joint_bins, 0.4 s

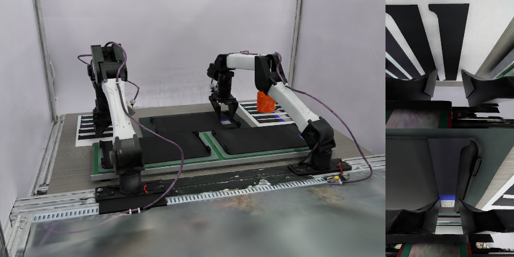R joints 20 152 145 -78 2 19, 465 -135 25, 10 1 -99, 2 -100 0, 51. L joints 8 132 110 -68 3 97, 444 389 25, 1 -6 -100, -100 -1 0, 64. Camera -914 343 565, 90 -22 -38, -24 -97 0

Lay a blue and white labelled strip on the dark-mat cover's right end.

127 128 129 128 128 128 123 128 128 128 128 128 128 186
